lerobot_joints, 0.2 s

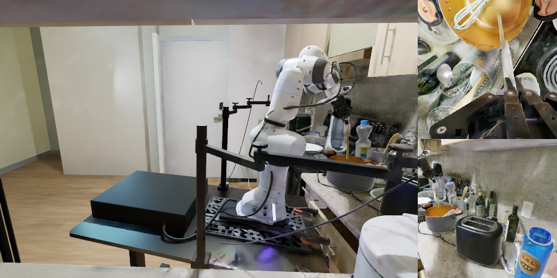R joints 46 14 15 -92 -30 107 34, 420 507 482, 38 -17 -91, -48 80 -35, 4. Camera -57 -921 687, -23 94 -23, 97 24 0
{"j1.pos": 46.2, "j2.pos": 14.2, "j3.pos": 14.8, "j4.pos": -92.4, "j5.pos": -30.2, "j6.pos": 107.3, "j7.pos": 34.2, "grip.pos": 4}

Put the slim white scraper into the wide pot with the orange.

{"j1.pos": 49.1, "j2.pos": 26.8, "j3.pos": 13.2, "j4.pos": -81.7, "j5.pos": -33.8, "j6.pos": 101.7, "j7.pos": 39.9, "grip.pos": 0}
